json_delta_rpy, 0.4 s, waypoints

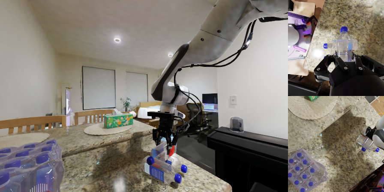R 413 -83 102, -7 34 -94, 100 8 -4, 53. Camera 113 328 363, 72 -70 2, -70 -72 -2

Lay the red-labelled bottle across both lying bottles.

{"arm": {"position": {"x": 1.9, "y": 1.7, "z": -5.7}, "rotation": {"roll": -0.1, "pitch": -2.2, "yaw": 0.3}, "grip": 0.41}}
